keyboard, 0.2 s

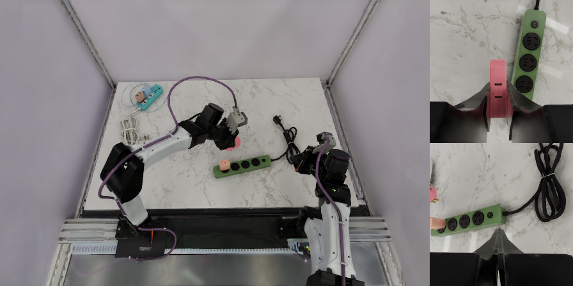R 272 801 401, -29 43 85, 90 43 9, 0. L 45 811 476, 71 65 26, 39 -6 -92, 16. Camera 949, -3 86 50, 100 3 0

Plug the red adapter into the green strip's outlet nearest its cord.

R> d1 L> d23 f1 s9 e3 x16
